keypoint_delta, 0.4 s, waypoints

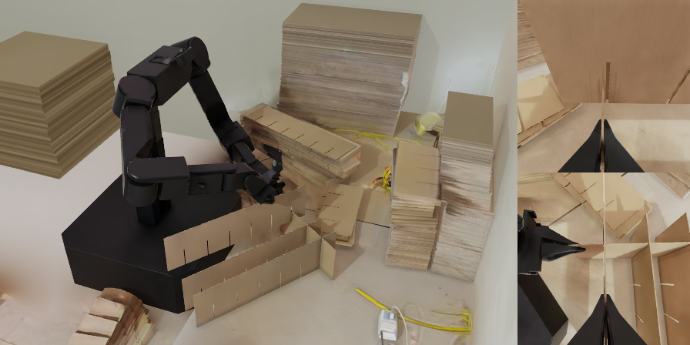R 40 1058 1384, 50 81 30, 53 0 -85, 1. L 89 1164 1472, 51 31 -80, -84 0 -54, 1. Camera 1274, 0 56 83, 100 0 0

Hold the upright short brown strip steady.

R505540502503500495498500503 L501500501504500502496500498
